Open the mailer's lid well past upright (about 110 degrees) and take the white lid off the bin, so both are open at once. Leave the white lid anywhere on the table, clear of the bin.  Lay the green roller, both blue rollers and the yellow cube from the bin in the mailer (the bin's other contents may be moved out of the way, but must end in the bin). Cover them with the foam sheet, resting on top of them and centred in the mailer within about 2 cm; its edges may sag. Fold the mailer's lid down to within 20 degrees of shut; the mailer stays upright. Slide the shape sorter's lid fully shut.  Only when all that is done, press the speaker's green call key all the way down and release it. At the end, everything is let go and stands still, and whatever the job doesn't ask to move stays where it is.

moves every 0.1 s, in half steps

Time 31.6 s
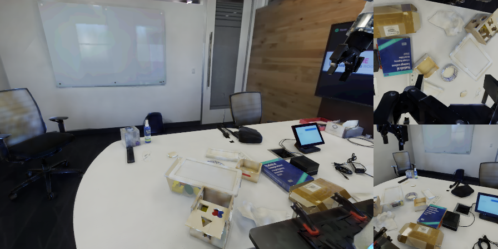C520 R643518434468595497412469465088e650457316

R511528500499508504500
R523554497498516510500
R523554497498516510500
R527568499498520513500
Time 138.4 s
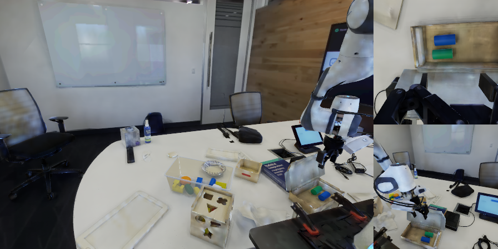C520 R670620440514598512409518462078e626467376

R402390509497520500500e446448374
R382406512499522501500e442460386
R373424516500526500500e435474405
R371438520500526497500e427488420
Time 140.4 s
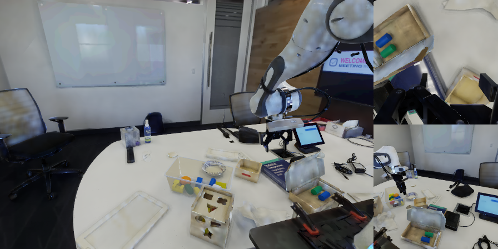C520 R608605445522598499403522506078e590470351

R425504540501510493500
R425508540501510493500
R420514539500512494500e452548519
R410518540500514494500e452550525
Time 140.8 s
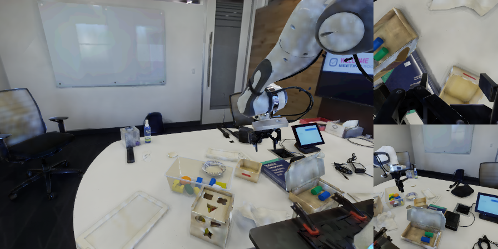C520 R594605447524597497404524514078e584475350

R426516539499510496500
R425520540499510496500
R420524539499510496500
R408530540497512497500
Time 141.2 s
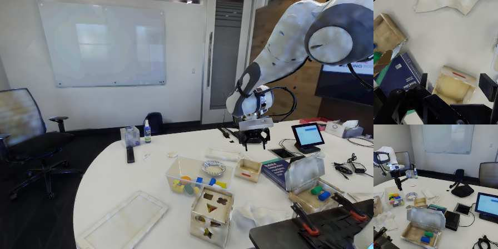C520 R583606449525597495405525521078e579479351

R423528536499508499500
R423534536497508497500
R420538536497508497500
R409542536497508497500
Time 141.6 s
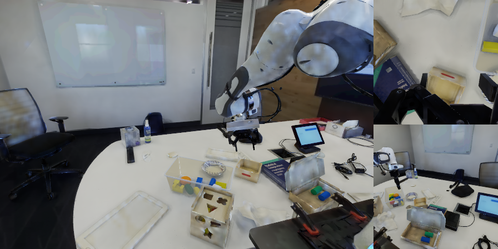C520 R572609451525597494407526526078e575485353

R423538533497506497500
R422542532497506497500
R416546532497508497500
R408548532496508499500
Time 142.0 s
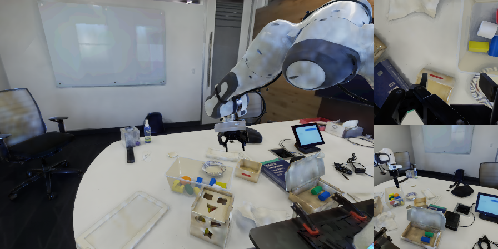C520 R560611453526596494409527530078e571491355

R423546530496506499500
R422548529494506497500
R418552527494506497500
R406554527493508499500
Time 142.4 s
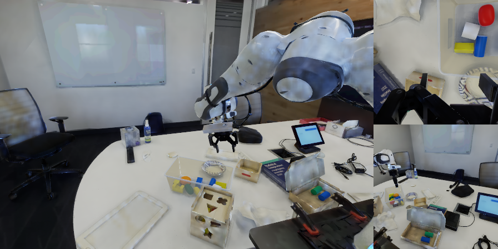C520 R549614455527596492410528535078e567498358

R422552526494506500500
R422558526494506500500
R419564523493506499500
R411570523493508499500
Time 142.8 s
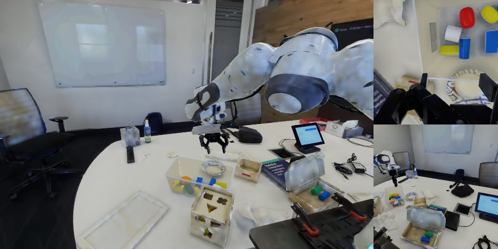C520 R538617457527596491412528539078e565506362

R426564519493506499500
R448586515493504499500
R466606508492502500500
R475624503493502501500e505588557
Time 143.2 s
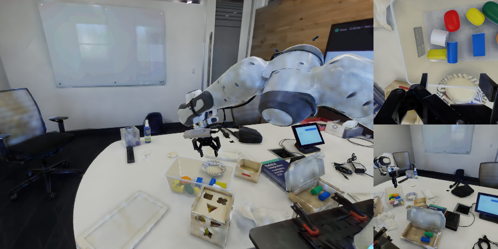C520 R530625458528596490414529542078e564514366

R483606503493502501500
R494608503494500503500
R504604504
R510604502496498504500
